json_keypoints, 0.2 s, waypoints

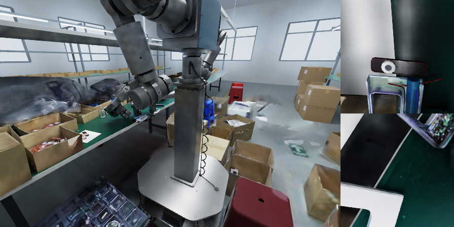R 337 -6 19, 2 -4 -100, -97 24 -3, 61, tips -105 -37 152, -143 -110 146, -110 -121 148, -52 -80 42, -35 -101 42. L 375 90 73, -46 -50 -73, 63 39 -67, 78, tips -107 42 150, -140 124 148, -117 143 150, -47 83 40, -29 104 40. Camera -275 735 401, 45 -81 -37, -88 -48 0
{"right": {"points": [334.6, -0.6, 138.7, 376.4, -15.7, 20.1, 297.9, 4.0, 17.6], "thumb": [-105.3, -36.9, 151.9], "index": [-142.6, -110.3, 146.5], "middle": [-110.2, -120.6, 148.0], "ring": [-51.6, -80.2, 41.5], "little": [-34.7, -101.4, 42.1]}, "left": {"points": [430.8, 149.6, 160.5, 405.9, 109.0, 40.0, 344.3, 70.5, 105.2], "thumb": [-107.3, 42.2, 150.1], "index": [-140.4, 123.9, 147.6], "middle": [-116.9, 143.0, 150.1], "ring": [-46.6, 83.4, 40.1], "little": [-28.7, 103.6, 39.5]}}

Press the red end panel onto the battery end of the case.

{"right": {"points": [335.1, -0.3, 138.4, 374.5, -15.0, 19.7, 300.5, 3.6, 17.4], "thumb": [-105.1, -36.7, 152.0], "index": [-142.6, -110.3, 146.7], "ring": [-51.9, -80.4, 40.8], "little": [-34.8, -101.4, 41.7]}, "left": {"points": [431.9, 148.3, 163.0, 406.5, 106.6, 43.5, 346.4, 69.6, 106.8], "index": [-141.2, 124.7, 147.6], "middle": [-117.6, 143.8, 150.0], "little": [-28.9, 103.7, 39.0]}}
